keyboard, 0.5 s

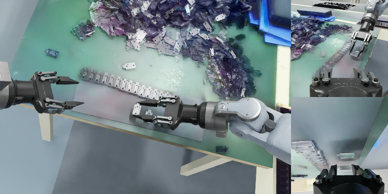R 197 844 294, -84 51 18, -24 -5 -97, 36. L 26 771 298, 82 50 26, 30 0 -95, 53. Camera 864, 23 90 36, 97 -25 0

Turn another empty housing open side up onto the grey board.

R> a1 f6 w1 i2 q1 x36
